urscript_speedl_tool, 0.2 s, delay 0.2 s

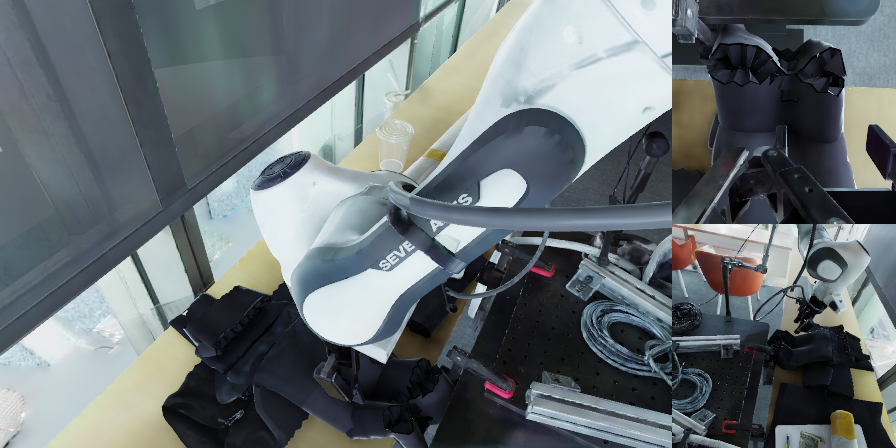R 44 602 314, 29 94 -16, -48 0 -88, 61. Camera 747, 0 69 72, 100 0 0

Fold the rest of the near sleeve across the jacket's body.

speedl(in_tool([-0.004, 0.001, 0.009, 0.01, 0.03, -0.02]), a=5)
rq_move(80)
